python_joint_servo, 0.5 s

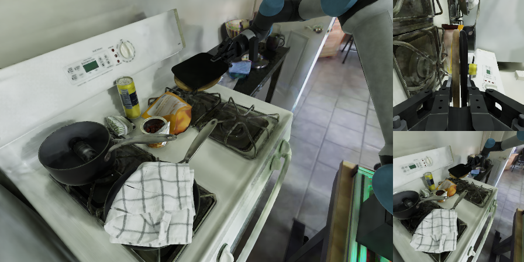R joints -221 -37 59 -50 -30 114, 709 -162 135, 24 94 -23, 6 22 97, 17. Camera 324 506 510, 41 -58 -70, -81 -58 1
arm.servo_j([-3.865, -0.647, 1.036, -0.870, -0.522, 1.997])
arm.gripper.move(0.017)

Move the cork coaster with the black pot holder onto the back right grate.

arm.servo_j([-3.861, -0.606, 1.041, -0.919, -0.518, 2.001])
arm.gripper.move(0.000)
